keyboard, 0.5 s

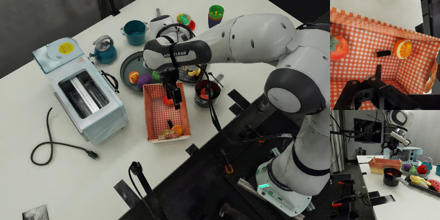R 27 907 487, 15 88 -45, 34 -47 -81, 81. Camera 1059, -1 89 45, 100 1 0

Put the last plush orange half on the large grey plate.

> a4 f1 s7
